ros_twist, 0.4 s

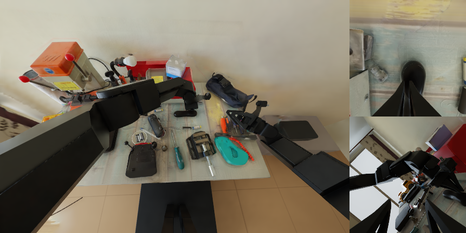R 467 -226 184, 36 90 23, 66 -7 -75, 49. L 583 -85 41, 2 -27 -96, -100 -7 0, 7. Base. Camera 216 25 594, 49 -1 -87, 0 -100 1

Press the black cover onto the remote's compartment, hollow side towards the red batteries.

right_twist: {linear: {x: 0.000, y: 0.000, z: 0.000}, angular: {x: 0.00, y: 0.00, z: 0.00}}
right_gripper: {position: 0.050}
left_twist: {linear: {x: 0.001, y: -0.012, z: -0.019}, angular: {x: -0.01, y: -0.01, z: -0.01}}
left_gripper: {position: 0.007}
cmd_vel: {linear: {x: 0.000, y: 0.000}, angular: {z: 0.000}}
